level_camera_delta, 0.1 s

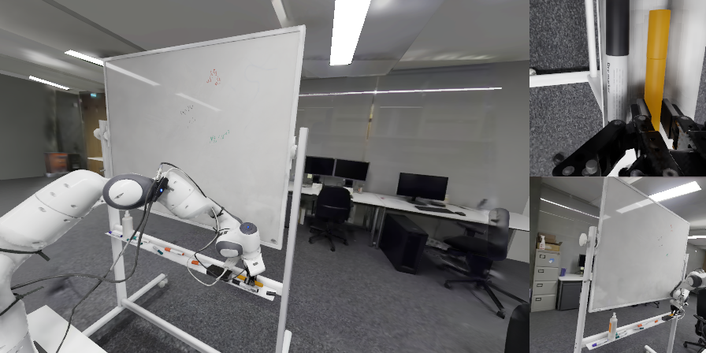R -4 657 708, 11 96 26, 35 -29 89, 18. Camera 669, 1 19 98, 100 -8 0

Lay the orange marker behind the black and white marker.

R497498498501499500513
